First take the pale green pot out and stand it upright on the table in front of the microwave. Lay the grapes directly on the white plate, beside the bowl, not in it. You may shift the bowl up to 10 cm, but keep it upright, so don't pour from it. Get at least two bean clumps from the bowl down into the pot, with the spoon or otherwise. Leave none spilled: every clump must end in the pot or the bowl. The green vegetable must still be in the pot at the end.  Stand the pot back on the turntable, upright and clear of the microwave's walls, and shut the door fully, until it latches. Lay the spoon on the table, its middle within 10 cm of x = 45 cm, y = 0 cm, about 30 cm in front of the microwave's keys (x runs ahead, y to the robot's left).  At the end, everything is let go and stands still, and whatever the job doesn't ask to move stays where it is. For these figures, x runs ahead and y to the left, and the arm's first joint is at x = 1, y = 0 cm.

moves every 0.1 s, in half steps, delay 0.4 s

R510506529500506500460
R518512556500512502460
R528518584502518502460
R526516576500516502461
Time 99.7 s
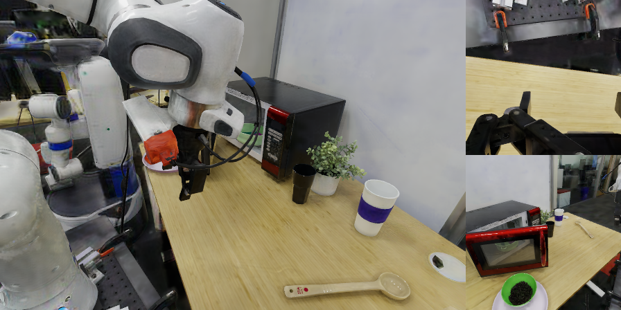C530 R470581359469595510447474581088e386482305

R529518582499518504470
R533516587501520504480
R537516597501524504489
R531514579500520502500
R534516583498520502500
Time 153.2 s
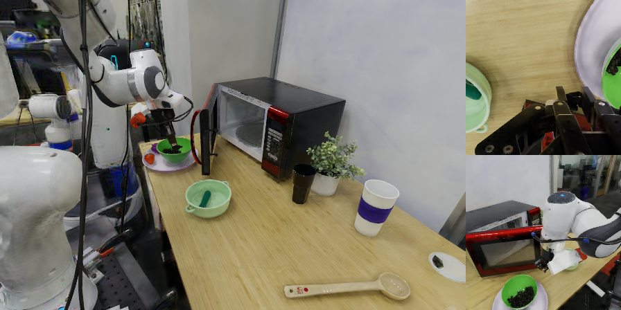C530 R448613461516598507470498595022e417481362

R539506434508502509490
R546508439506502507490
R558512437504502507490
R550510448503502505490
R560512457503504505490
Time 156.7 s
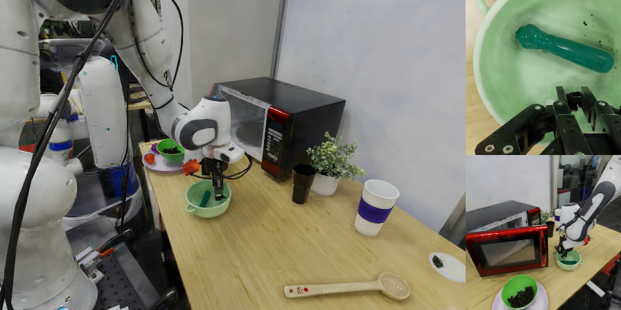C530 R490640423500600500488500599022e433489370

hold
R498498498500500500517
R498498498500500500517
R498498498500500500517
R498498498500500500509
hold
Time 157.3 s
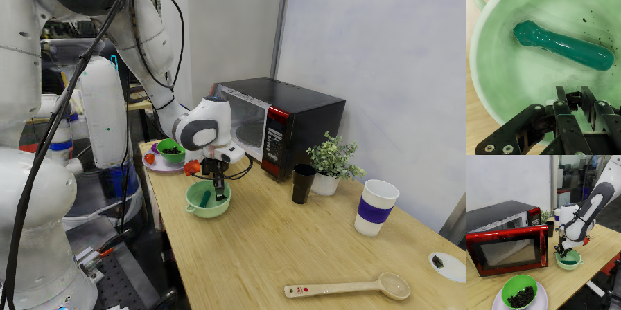C530 R491641423500600500488500599022e433489371

hold
hold
hold
hold
hold
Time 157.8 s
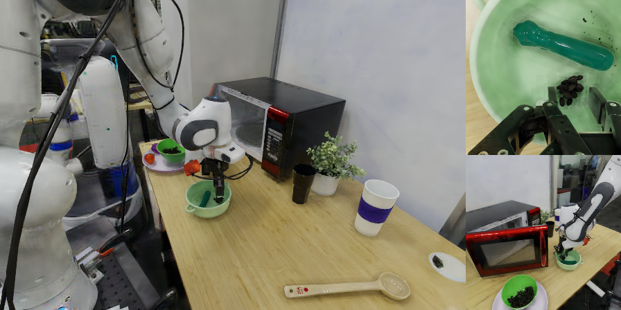C530 R491641423500600500488500599039e433489370

hold
R483458506501496496500
R468416513503494493500
R443408520504490491500
R421412523507490492500
R406430520505490495500
R424454508503494495500
R428464509503494495500
R431468512503494493500
R425466522505492493500
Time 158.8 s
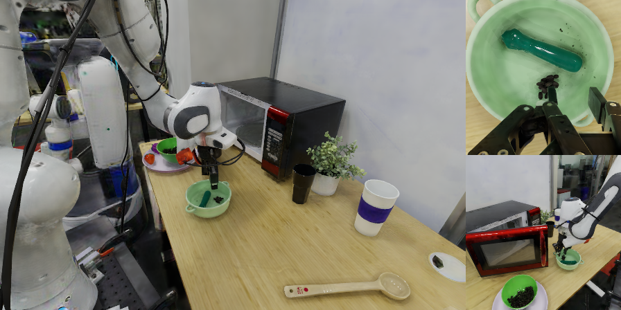C530 R484630429504600504481497598039e428484364

R437470519505494493500
R436470528505494493493
R436472534505494493493
R429470543506494491500
R442476537504496491500
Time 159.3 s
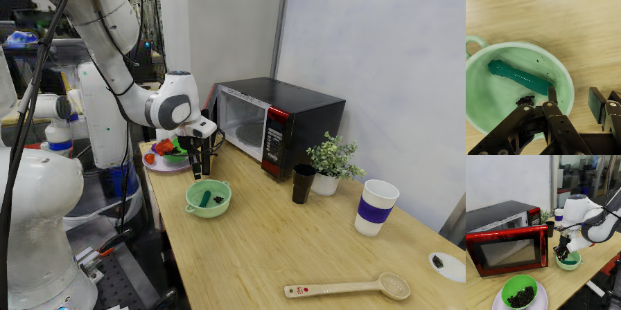C530 R470623433506600507474495596039e423479356

R446480546504496491500
R452482555502496489500
R451482570501496487500
R464486563499498488500
R472492571497500486500
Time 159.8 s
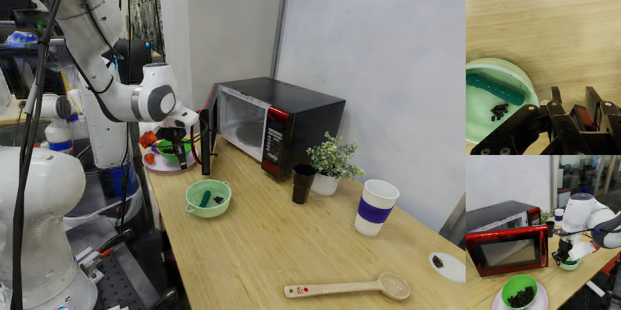C530 R458619441510599511468493594032e420478352

R482500577495502485500
R486504591492502483500
R492508579493504485500
R497512584492504483500
R503516591494504479500
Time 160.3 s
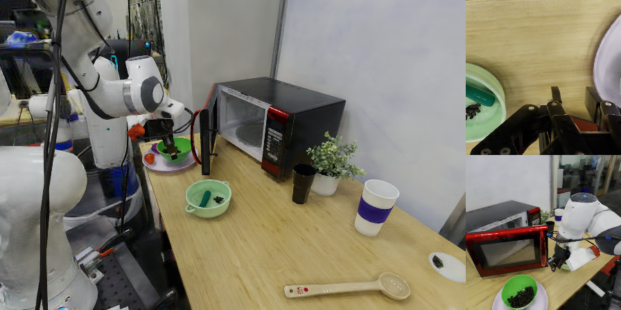C530 R448615451514598515463491592032e418478354

R505516601493506477500
R506516587494506481500
R511520590495506478500
R517524592499506476500
R521524598501506473500
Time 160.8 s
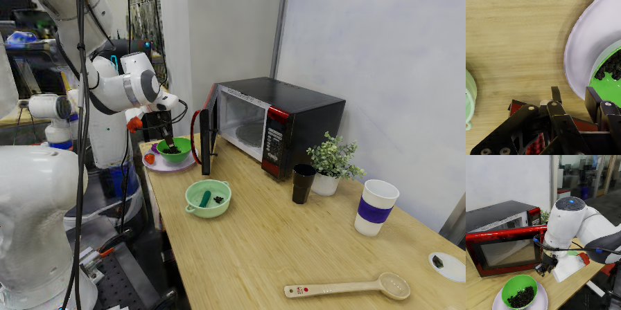C530 R444614465520597514461495592032e416482363

R520522586499506478500
R527524578501508477500
R531522569501508477500
R534520562503508477500
R532518553502506479500
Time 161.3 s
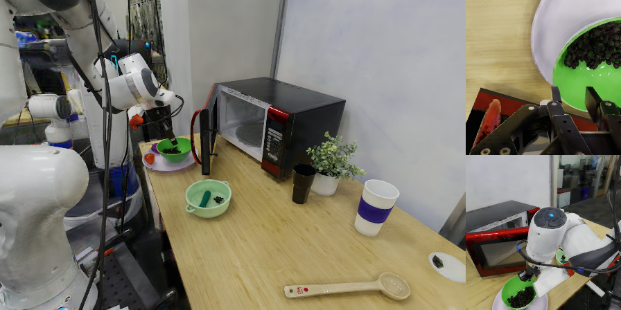C530 R443616480529595515462498592032e413488375

R528514545502506481500
R524512538500506482500
R523510534501506484500
R523508530501506484500
R522508528501506484500
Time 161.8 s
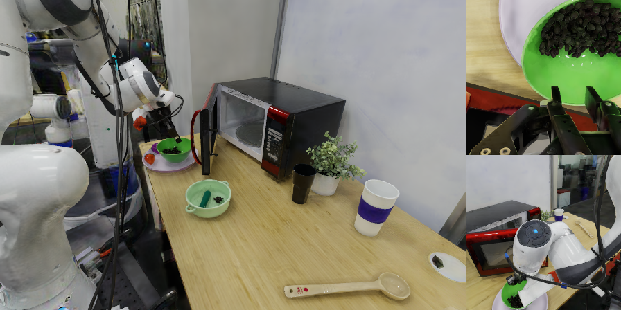C530 R445619491536592516463498593032e410494383

R522508526501506484500
R519508523501506485500
R518506517501504487500
R517504511499504488500
R516502507500504490500
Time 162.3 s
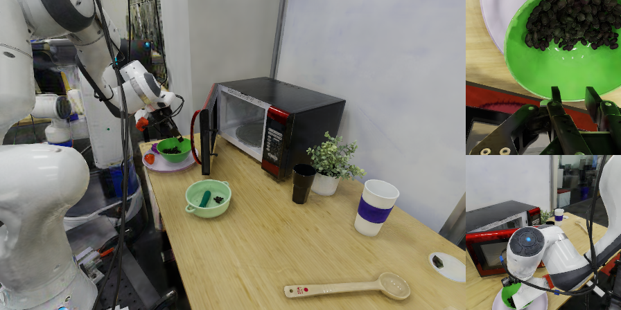C530 R447620495540590517463498593032e409497387

R516500507500504490500
R516502507500504490500
R511502506498504492500
R507504505499504494500
R503502504
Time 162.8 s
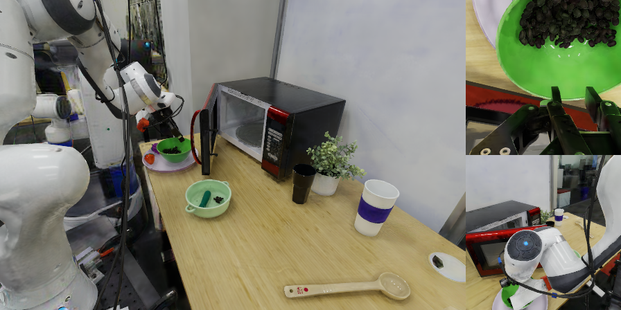C530 R448621497542589518464498593032e408499388

hold
hold
hold
hold
hold
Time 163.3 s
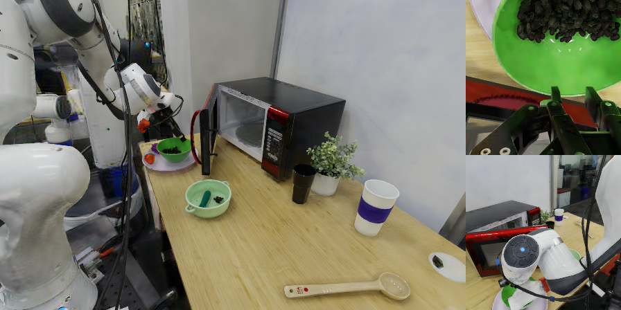C530 R449621498545588517466500594032e407500389

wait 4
R506516499504498489500
R513532501510498478500
R517550503511500467500
R514564507515498464500
R513570512517498464500
R516570517519496463500
R510562516513496475500
